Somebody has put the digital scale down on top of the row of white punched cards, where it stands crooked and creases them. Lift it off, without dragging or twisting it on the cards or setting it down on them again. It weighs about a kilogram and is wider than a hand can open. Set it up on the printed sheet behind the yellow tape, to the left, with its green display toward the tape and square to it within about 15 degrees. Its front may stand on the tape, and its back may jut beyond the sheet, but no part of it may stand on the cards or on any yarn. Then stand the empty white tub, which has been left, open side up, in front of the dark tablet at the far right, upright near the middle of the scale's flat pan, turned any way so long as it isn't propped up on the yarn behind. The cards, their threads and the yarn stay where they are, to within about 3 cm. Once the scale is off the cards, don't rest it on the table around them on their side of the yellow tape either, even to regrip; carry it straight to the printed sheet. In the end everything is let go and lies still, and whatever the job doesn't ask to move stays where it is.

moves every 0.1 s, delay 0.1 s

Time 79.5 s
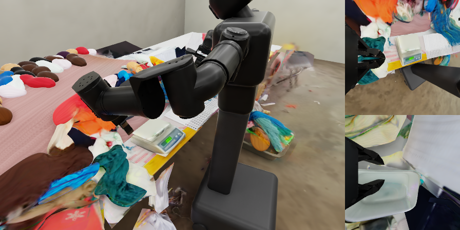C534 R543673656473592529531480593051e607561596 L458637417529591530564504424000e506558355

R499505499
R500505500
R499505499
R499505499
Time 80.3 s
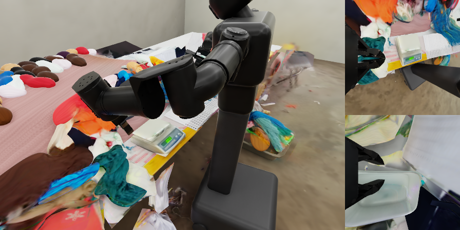C534 R542676656473592529531480593051e604563596 L458637417529591530564504424000e506558355

R499505499
R500503499
R500502499
hold
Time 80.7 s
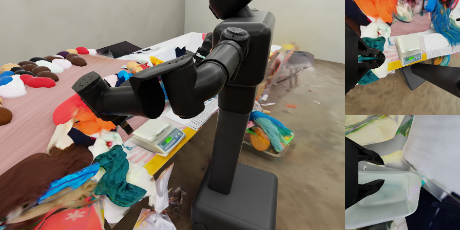C534 R541677656474592529531480593051e603563596 L458637417529591530564504424000e506558355

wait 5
R500500499500500500460
R500500499500500500460
R500500500500500500460
R501500501500500500474
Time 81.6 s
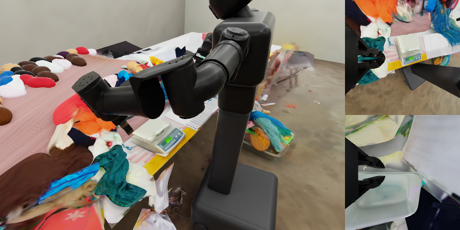C534 R541678656473592529531480593019e603564596 L458637417529591530564504424000e506558355

R501500500500500500487
hold
hold
hold
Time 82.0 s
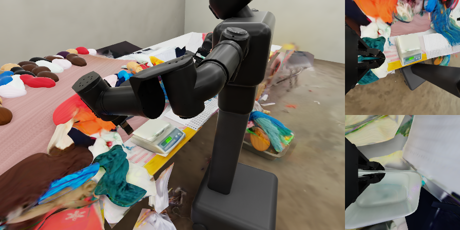C534 R541678656473592529531480593004e604563596 L458637417529591530564504424000e506558355

R504495499499500498497
R508491499499500497497
R508487500499501497497
R508487501499501498497
R506486501499501498497
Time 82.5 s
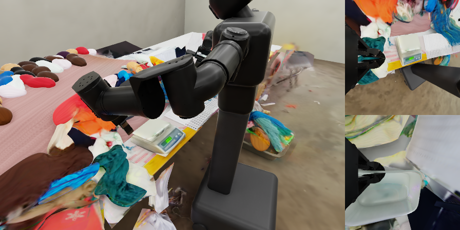C534 R545675655478594527531480593003e605562596 L458637417529591530564504424000e506558355

R508486502500501498497
R506485502500501498497
R507486502500501498497
R506485502500500498497
